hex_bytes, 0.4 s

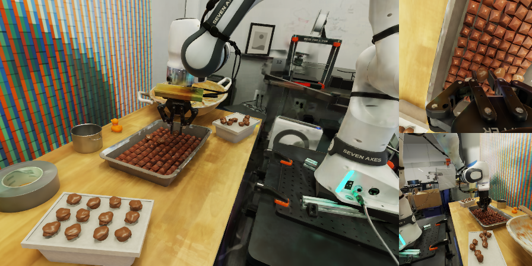R -45 333 684, -1 100 0, -100 -1 4, 23. Camera 417, 5 44 90, 99 -11 0

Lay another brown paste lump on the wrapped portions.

80B7BF8FF800800800B9E
